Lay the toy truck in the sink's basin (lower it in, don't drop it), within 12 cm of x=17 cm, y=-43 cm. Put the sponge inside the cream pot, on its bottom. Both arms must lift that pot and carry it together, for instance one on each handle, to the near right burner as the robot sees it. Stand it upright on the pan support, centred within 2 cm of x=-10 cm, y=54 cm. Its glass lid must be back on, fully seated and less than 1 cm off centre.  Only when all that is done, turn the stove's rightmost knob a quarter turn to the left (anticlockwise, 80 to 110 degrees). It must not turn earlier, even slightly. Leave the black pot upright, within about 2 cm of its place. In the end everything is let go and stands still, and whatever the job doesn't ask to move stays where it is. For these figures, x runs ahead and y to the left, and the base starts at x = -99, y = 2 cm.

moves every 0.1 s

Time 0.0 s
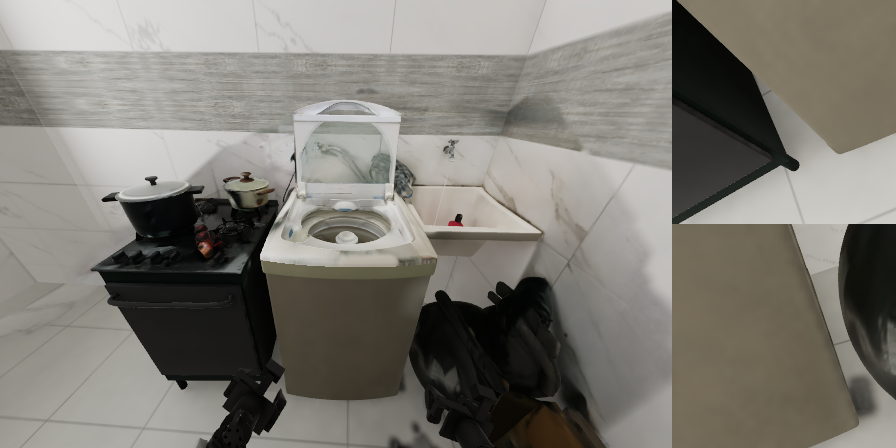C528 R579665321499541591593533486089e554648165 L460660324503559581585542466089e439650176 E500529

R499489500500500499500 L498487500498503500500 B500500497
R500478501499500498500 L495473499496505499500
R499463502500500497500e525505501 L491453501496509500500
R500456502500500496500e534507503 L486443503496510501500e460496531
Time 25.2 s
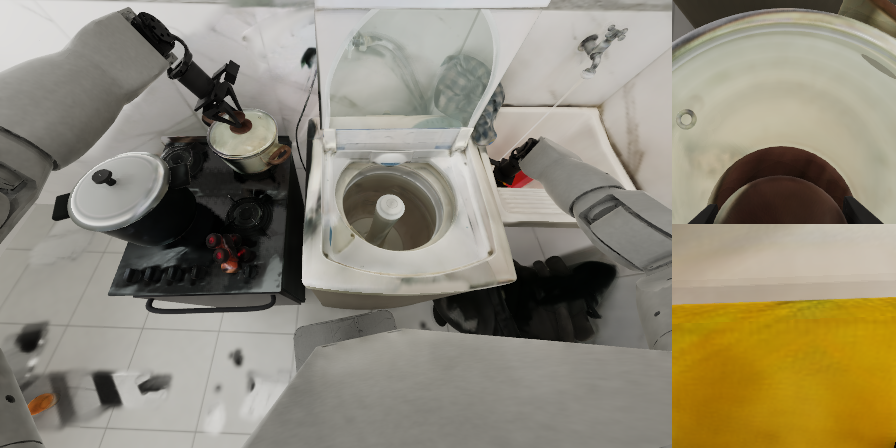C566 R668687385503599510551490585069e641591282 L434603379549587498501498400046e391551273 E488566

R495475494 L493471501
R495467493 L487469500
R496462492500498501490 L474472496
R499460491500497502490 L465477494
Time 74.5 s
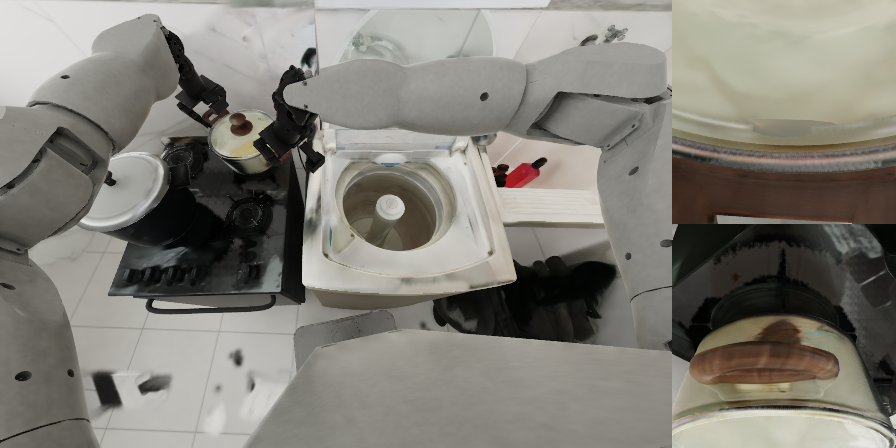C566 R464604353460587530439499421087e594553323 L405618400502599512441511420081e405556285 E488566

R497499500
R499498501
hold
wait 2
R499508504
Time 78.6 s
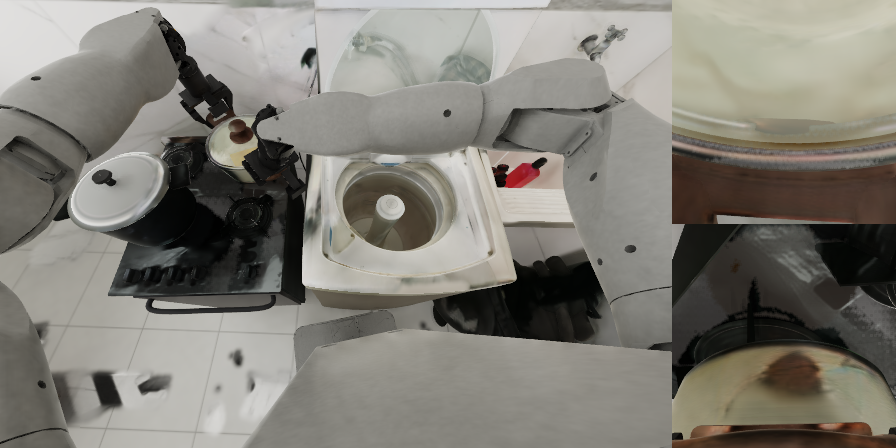C566 R456614343469588536424500435074e582559323 L414613392506599511425512435081e397554279 E488566

R492489466502512501490e484523496 L514488485501512501490
R490490466502513502490 L513489484500513502490
R491491465501513502490 L515490483500513502490
R490488465502512502490 L515490482501512502490
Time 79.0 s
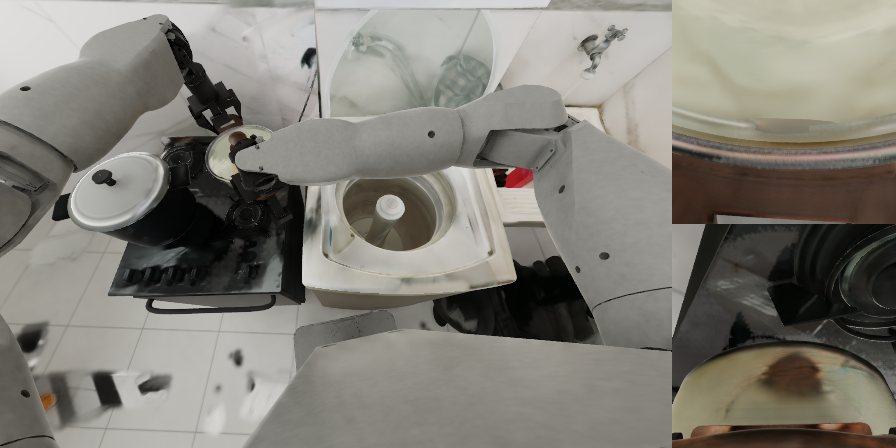C566 R454614329476588541413500450074e575567322 L422613385508599509415512449081e393554275 E488566

R491489466502512501490 L515490481501512502490
R490490464502510501490 L511492476501511502490
R490492464502509502490 L508494473501509502490
R492491476502504502490 L502493481501504502490
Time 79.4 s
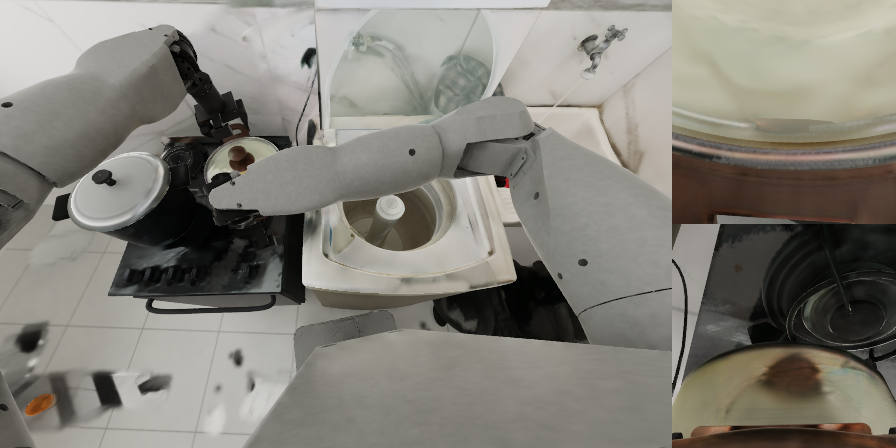C566 R452615315483588545407500463074e566570321 L428614375510599508408512462081e387554268 E488566

R492492477502503502490e483489501 L498495480500503502490
R493492474502503501490e481485502 L499495477501503502490
R493491468503504501490 L499495470501503502490
R493492469503503501490 L496496468501502502490
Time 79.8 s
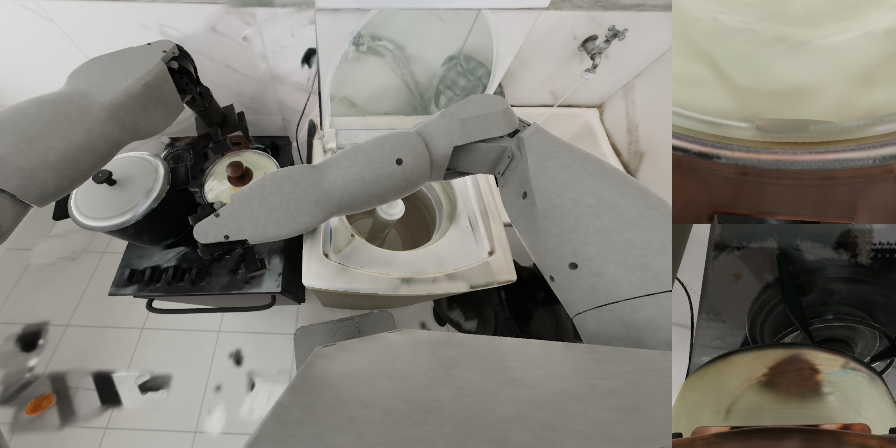C566 R450616304485588546405501468074e559569320 L429615365511599508406513467081e382554262 E488566

R486493475503501502490 L487498475
R482494481e474485499 L482499482500500502490
R479494493e476480500 L479498492
R480492501 L478496499
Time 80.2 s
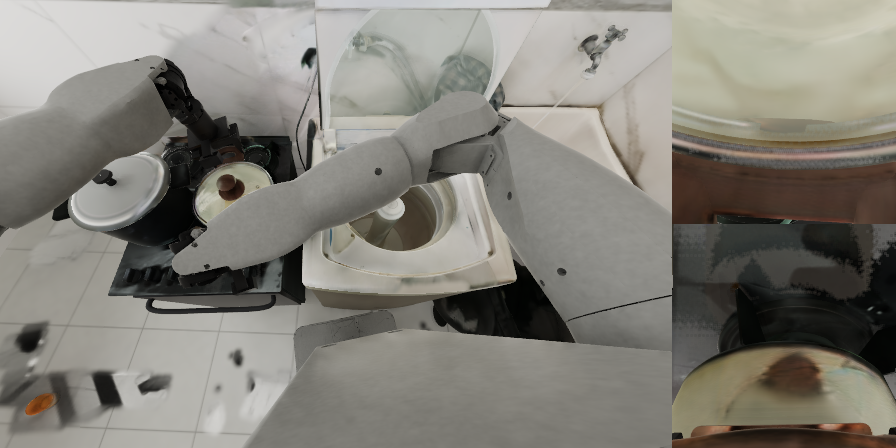C566 R444618297486588546405501469074e550567319 L425617359511599507406513468081e377555255 E488566

R485495504 L484498503
R492498504 L491502503
R497502502 L497506502
R497504502e499495501 L498507502
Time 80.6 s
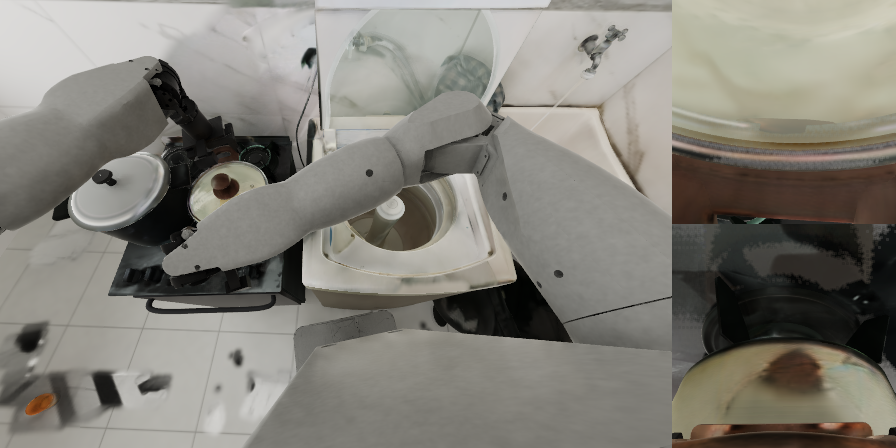C566 R442618298485586548405500469074e548566319 L422618360509599508406512468081e377555254 E488566

R497503501e499494501 L498505501
R498502501 L499503500
R499502501500500500516 L500502499500500500514
R499502500500500500516 L500502499500500500510
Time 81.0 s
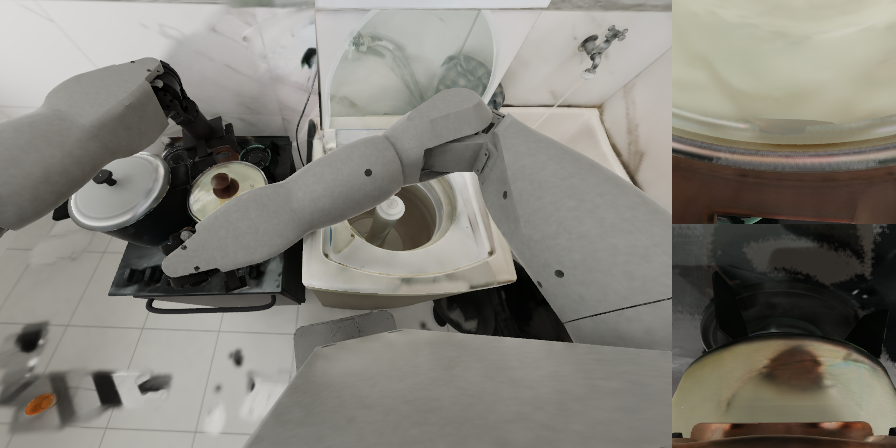C566 R442619299485586549405501470080e547565319 L421618360509599509406512468083e377555254 E488566

R499502501500499501515 L500502499500500500509
R497496497
R498495497 L499498501
R498496499 L499498501
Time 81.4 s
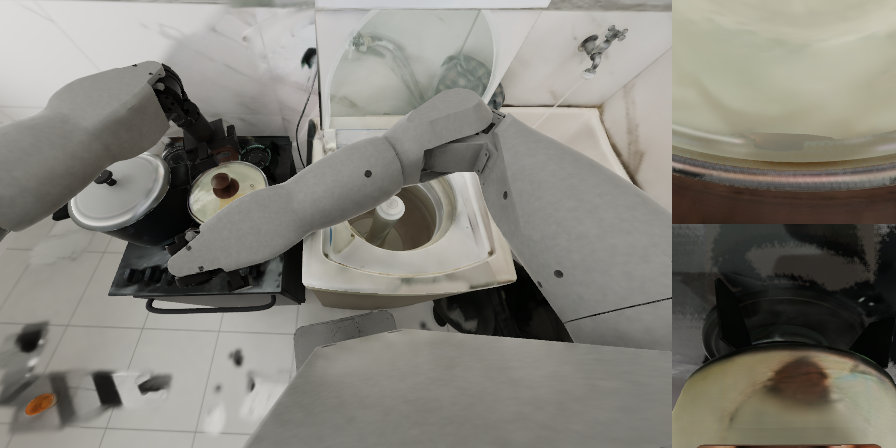C566 R442620299485586549405501470088e548566319 L421619360509599509406512468088e377556254 E488566

R499498499
R501495495 L498494503
R503492490 L497491505
R505480483 L496479506
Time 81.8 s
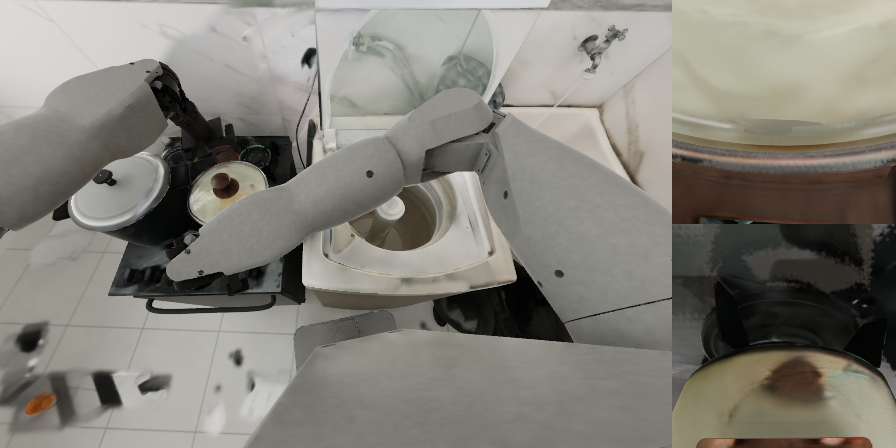C566 R443618296485586548405500469088e548565319 L420618360509599508406511467089e377555254 E488566

R507471479 L496467506
R508463476 L495455505
R508460475e488457505 L496451504
R505475483e491463504 L498467503
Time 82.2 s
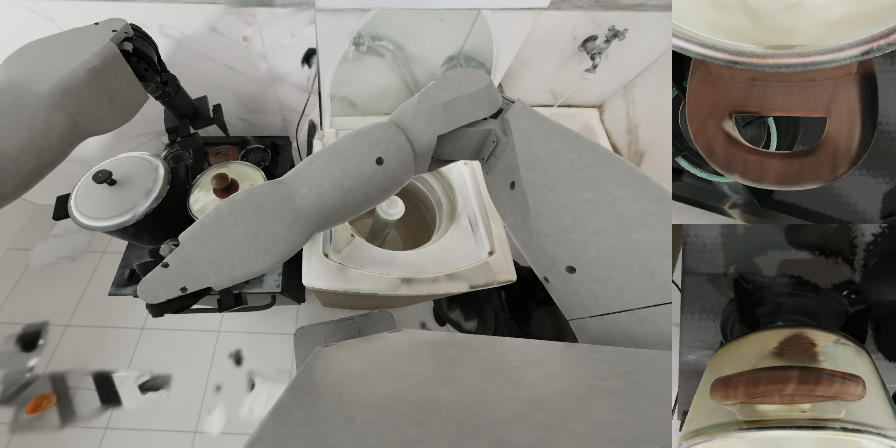C566 R446606288485587547405500470088e546558320 L418603362509599509406511467089e376549255 E488566

R500484495e494474502 L498485502
R500495500
R500502500 L501505497
L501502498
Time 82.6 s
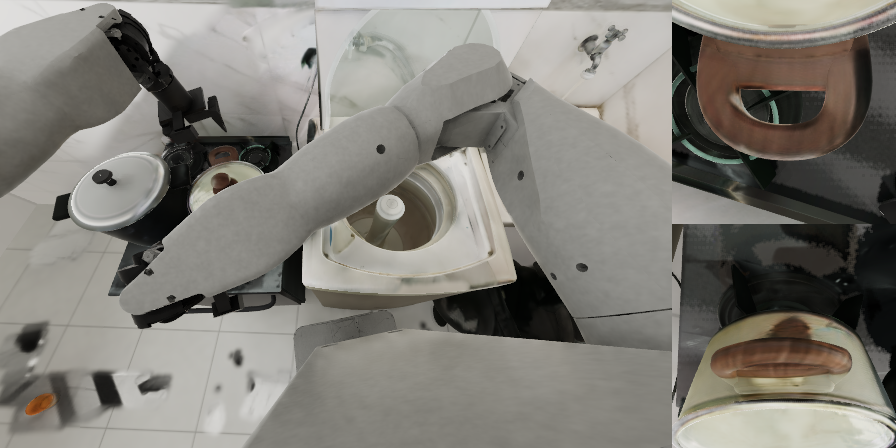C566 R446603287484586549405500469088e544552321 L418601362509599509406511468089e376548255 E488566

hold
hold
hold
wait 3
R512497503 L500491487
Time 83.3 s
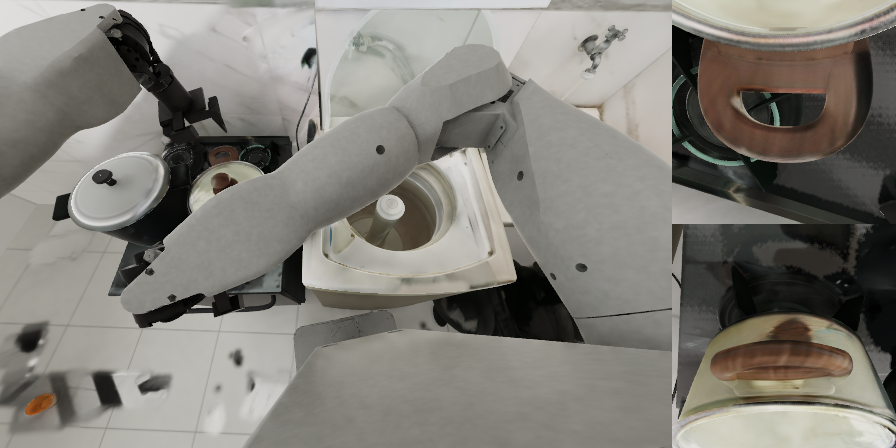C566 R446603287484586549405500469088e545552321 L419601361509599509406511468089e376548254 E488566

R523494506 L499483475
R521494507e518474507 L498484479
R523493511e520467508 L496482479
R526487514 L498483473501500501500
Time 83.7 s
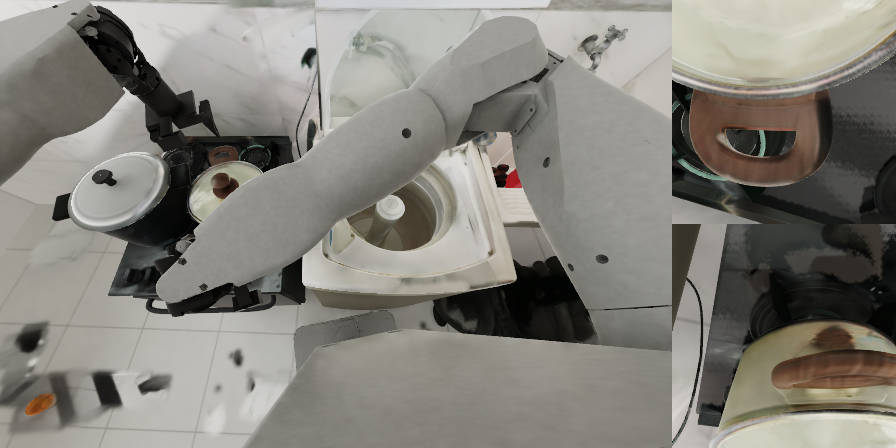C566 R454603289485586548405500469088e553546323 L418596352509599508406511468089e372546247 E488566

R528486509 L504482469
R532491511500501499500 L500486468501501501494
R533492512499502499500e534477505 L501489466502502501494
R533490511e535474504 L503492464502503501500
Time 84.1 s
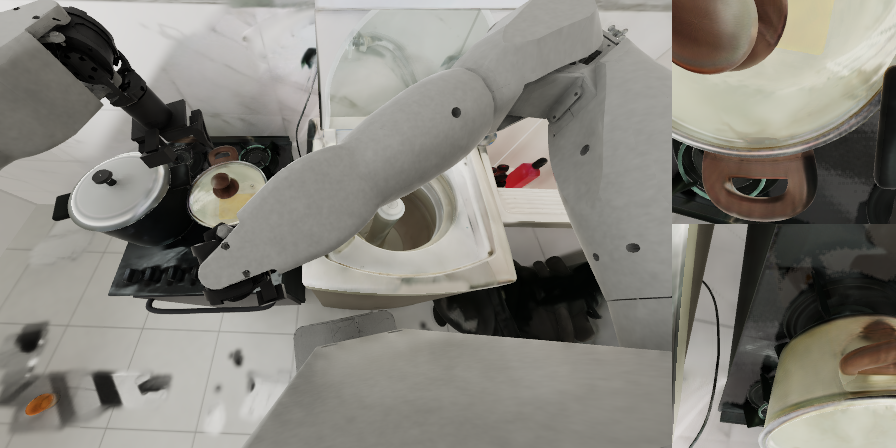C566 R466600291485587547405500470088e564541325 L420592338508599509405511472083e367544237 E488566

R532487514501503501500 L504495464502503502492
R532488514499504501500 L505497464502504502492
R533491512498505500500 L506499463502504502495
R521493509499504500500e524489500 L503499477502502501500
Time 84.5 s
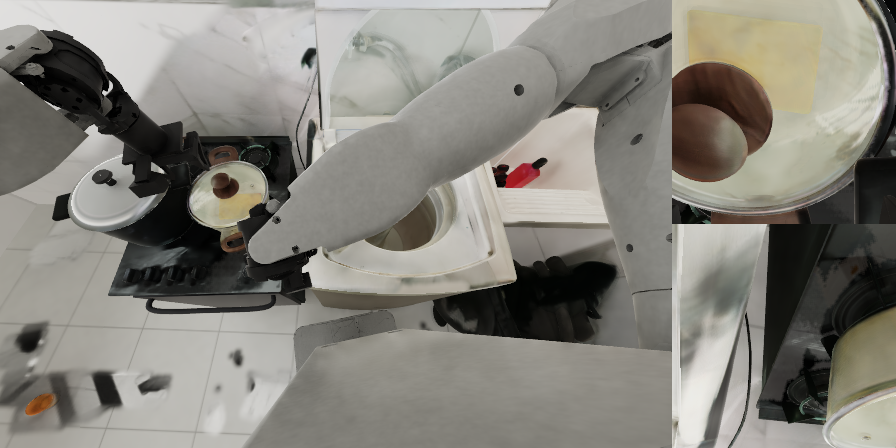C566 R478597296487588546403499475088e578537325 L422592324507599510403509477074e363544225 E488566

R520493508498505501500e524489499 L503499478502502501492
R523491510497507501500 L505499473502503502492
R531492511496509500500 L510501463502505501495
R522494511498507500500 L504500476501503501500
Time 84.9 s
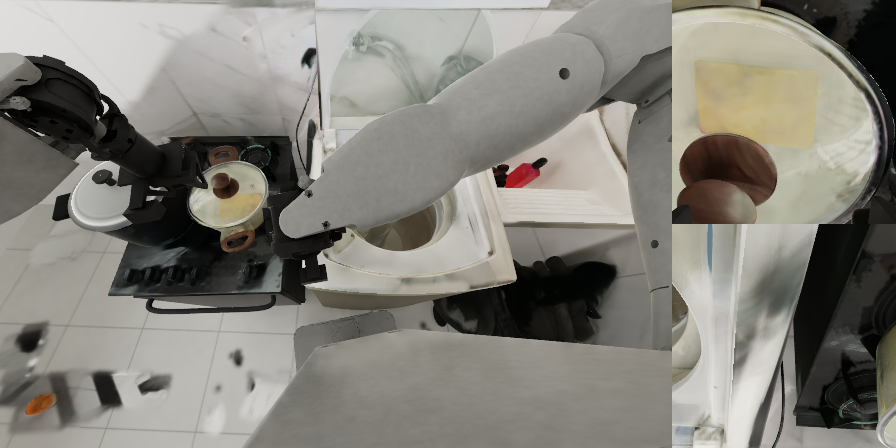C566 R486596298491590543402498483088e587535325 L425592314505599512402508482066e362544217 E488566

R520494509497506501500 L502500477501503501492
R524493509496507501500 L505500472502503502492
R529492510495510501500e535494493 L510501463502505501495
R521495510497508500500e525493494 L504501476
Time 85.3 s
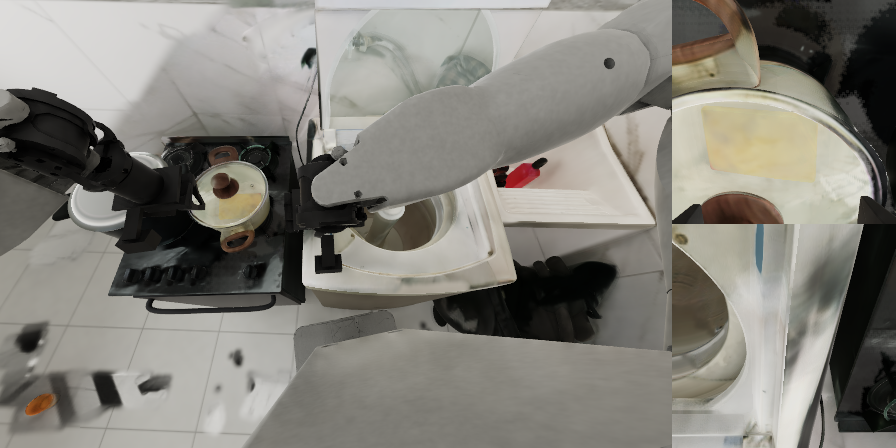C566 R496594302495592538400496495088e599535322 L427593302505599513401506488058e361544207 E488566

R519493510498506500500 L503500477502502501492
R522493508496507500500 L504500472502503502492
R528493510495509501500 L510501462502505501500
R520494510498507501500 L504501476501503501500
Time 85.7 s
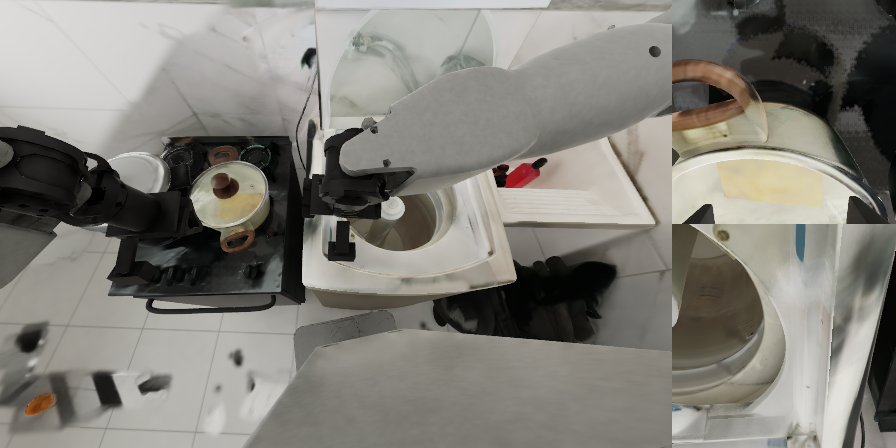C566 R504592306497594535400495505088e609534319 L429593291503599515400505493049e360544197 E488566

R517495507498506500500 L502506478501502501494
R517496505497505500500 L504512475502503501494
R519495506497506500500 L508515467501504501500
R514496506498504500500e516493493 L503522472
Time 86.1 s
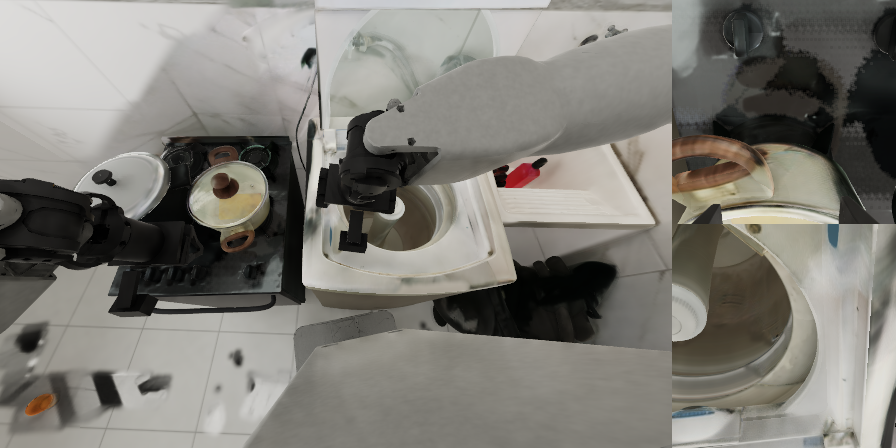C566 R511592308500595531401495513088e616535317 L430598281502598517400503497044e361545187 E488566

R505497502e506492497 L502528480
R499496501 L500528484500500500500
R499497500 L501528487
R499497499 L500531490
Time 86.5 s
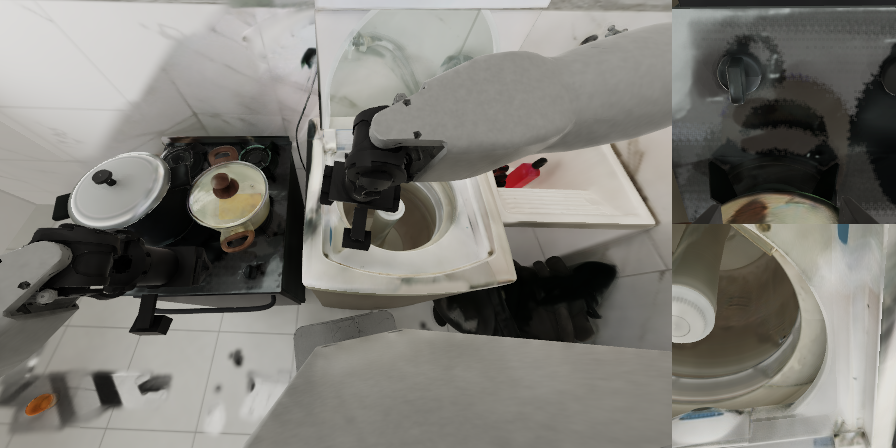C566 R512591308500595531401496514088e618533316 L431610275502598518400502498044e362545181 E488566

L500528492
L501524494
L499520499e499496504
L499519501e498496506
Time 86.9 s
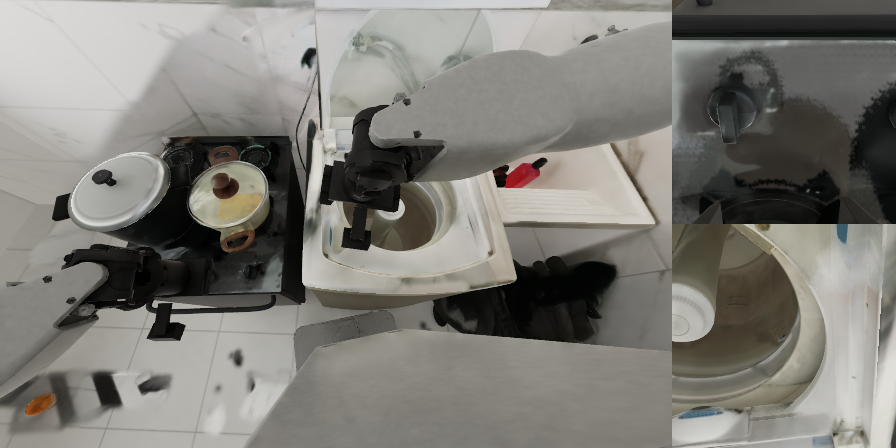C566 R512591308500595531401496514088e617533316 L430618273502598518400502497044e362546180 E488566

L500519499
L502521498
L502515500
L501508503
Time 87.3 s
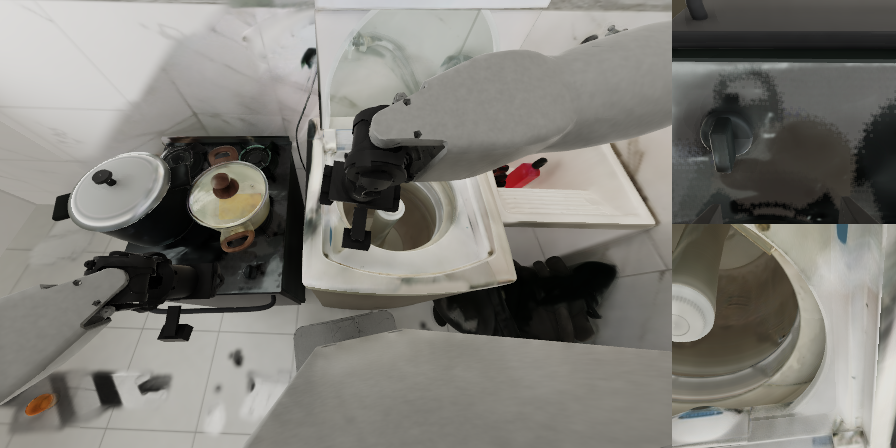C566 R512591308500595531401496513088e617533316 L430624273502599517400503497044e362546182 E488566

L500507504
L501508502
L502507502
L502506502
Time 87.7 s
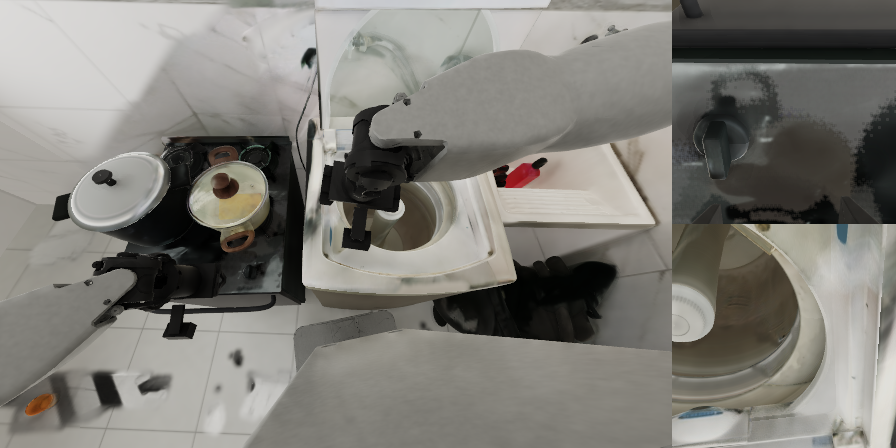C566 R512591308500595531401496513088e617533316 L430627273502598517400502497044e362547183 E488566

L501504502
L501501502
L501500502
L501499503
L501499502
L501499502
L500499502
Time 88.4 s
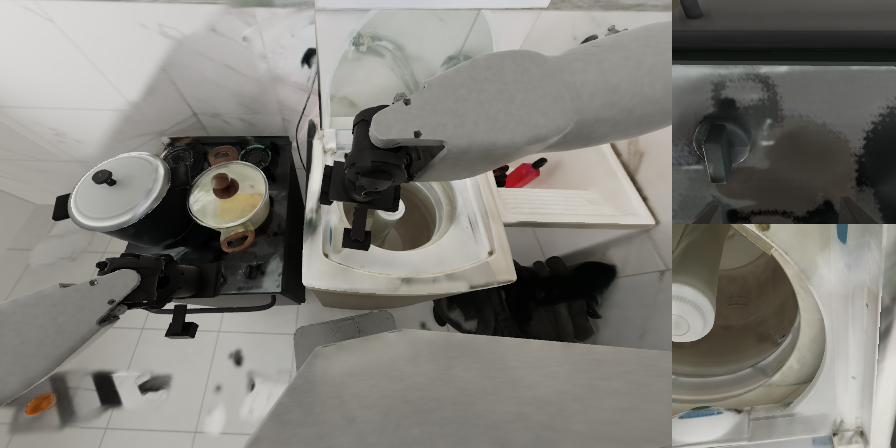C566 R512591308500595531401496513088e617533316 L430628273502598517400503497044e362547184 E488566

hold
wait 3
L508509504
L516518507
L523525508
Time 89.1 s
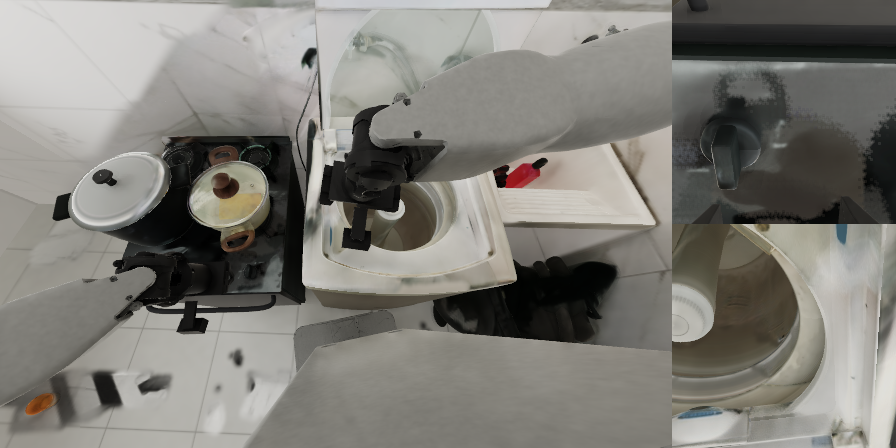C566 R512591308500595531401496513088e617533316 L433631275502598518400503496044e361549188 E488566

L524525509
L517523510
L512521509e502520520
L505517508e503518511
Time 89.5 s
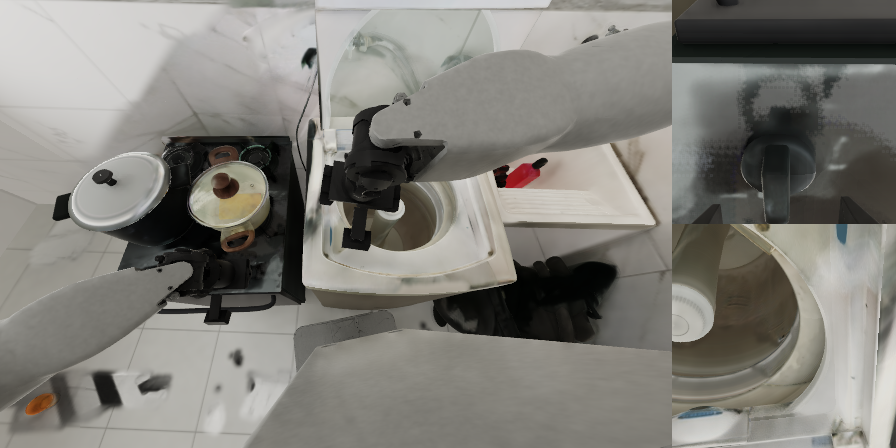C566 R512591308500595531401496513088e617533316 L440639280503598519400503498044e361555200 E488566

L502519506e503517508
L501524504e503517509
L503524504e503516510
L503515501498501500494
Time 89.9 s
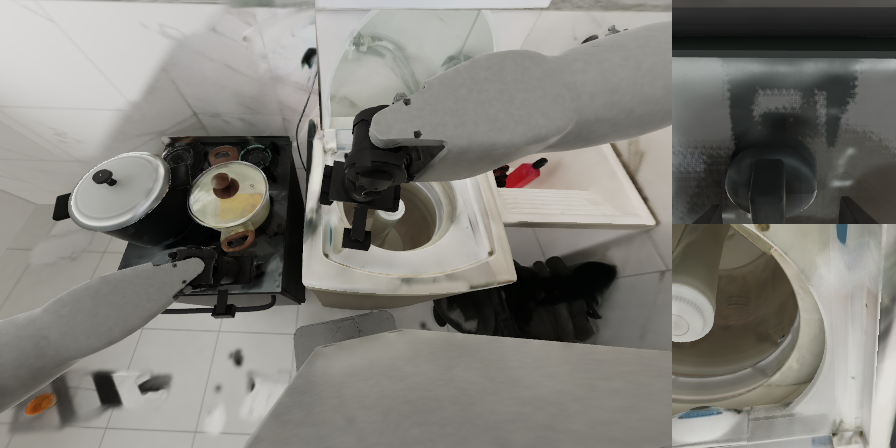C566 R512591308500595531401496513088e617533316 L440646282502598518400502497042e362560202 E488566

L502506498499501499494
L500499500500500500488
L499499500500500500488
L499498500500500500488
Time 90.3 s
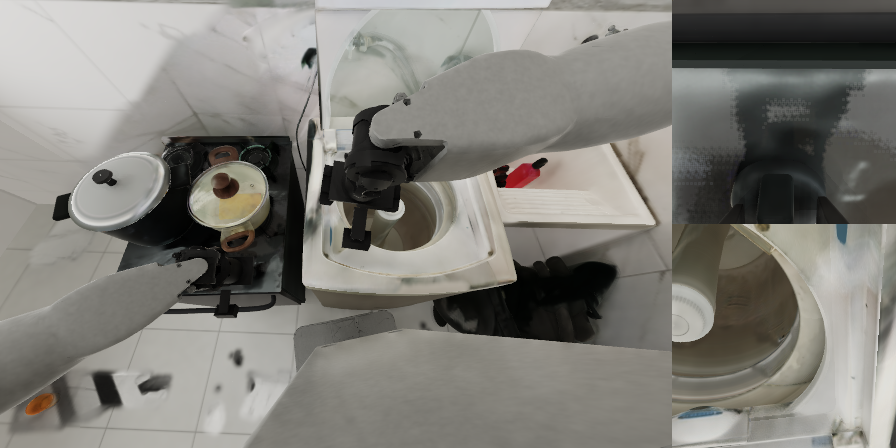C566 R512591308500595531401496513088e617533316 L441647282503598518400503498025e363561203 E488566

L499499499500500500488
L499499499500500500488
L499499499500500500490
L498499500500500501492
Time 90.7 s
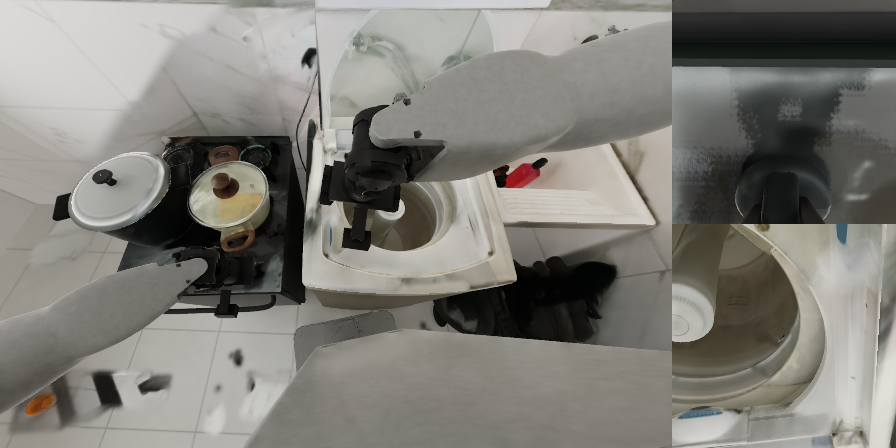C566 R512591308500595531401496513088e617533316 L441647282503598518400504498013e363561203 E488566

L498499500500500501495
L498499499500500501495
L499499499500490499504
L499499500499480497500
